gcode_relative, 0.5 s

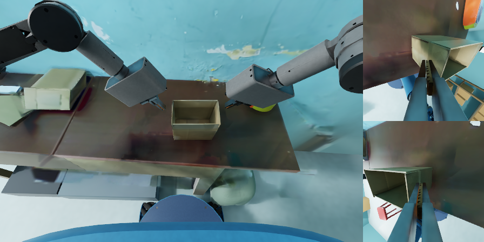R 450 -147 166, 25 43 -87, 5 -90 -43, 0. L 452 60 157, 0 -53 -85, -1 -85 53, 0. Base. Head 0 57. Camera 148 0 545, 54 0 -84, 0 -100 0

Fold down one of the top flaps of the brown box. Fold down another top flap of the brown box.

T1 G91 G1 X0.0 Y1.3 Z-5.6 A0.0 B-0.1 C0.1 S0.0
